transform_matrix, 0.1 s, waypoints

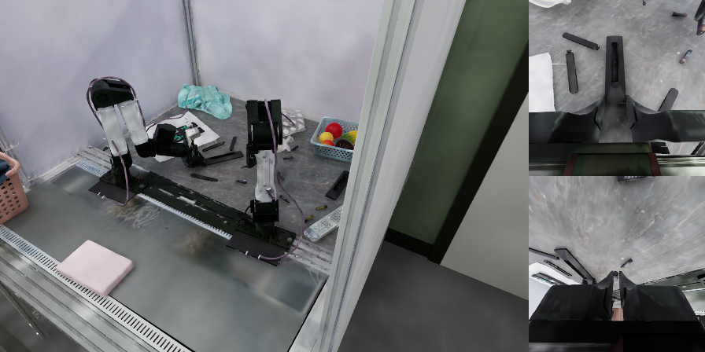R 241 -131 73, 12 10 -99, -80 -58 -15, 9. L 238 98 18, 68 -63 -38, -68 -73 0, 44. Camera -712 -644 902, 70 33 -64, 43 -90 0
right matrix: 0.585 -0.803 0.115 0.241 -0.811 -0.577 0.101 -0.131 -0.015 -0.153 -0.988 0.073; gripper: 0.009
left matrix: 0.281 -0.680 0.677 0.238 -0.259 -0.733 -0.629 0.098 0.924 0.001 -0.382 0.018; gripper: 0.044

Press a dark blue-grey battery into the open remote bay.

right matrix: 0.578 -0.803 0.149 0.267 -0.815 -0.577 0.054 -0.078 0.043 -0.152 -0.987 0.091; gripper: 0.000
left matrix: 0.284 -0.678 0.678 0.238 -0.260 -0.735 -0.627 0.098 0.923 0.002 -0.385 0.019; gripper: 0.000
